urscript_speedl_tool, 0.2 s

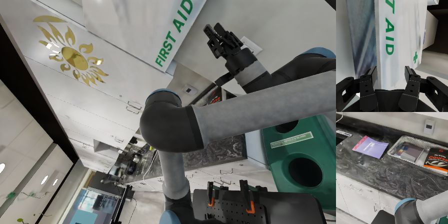R 98 109 489, 33 -82 47, -46 -57 -68, 50. Camera 767, -40 22 89, 48 88 0

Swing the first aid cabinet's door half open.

speedl(in_tool([0.006, -0.031, 0.055, 0.00, 0.00, 0.00]), a=5)
rq_move(105)
